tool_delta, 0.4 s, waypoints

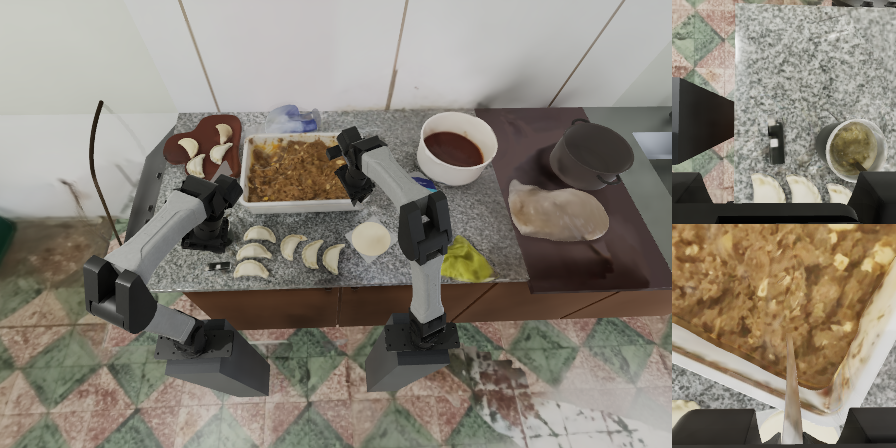R 78 881 576, -11 97 22, 88 -1 47, 16. L -291 847 415, -38 92 5, -4 -7 100, 37. Camera 992, 2 87 50, 100 -2 0

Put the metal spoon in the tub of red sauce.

R495500474500507501485 L500500500500500500503
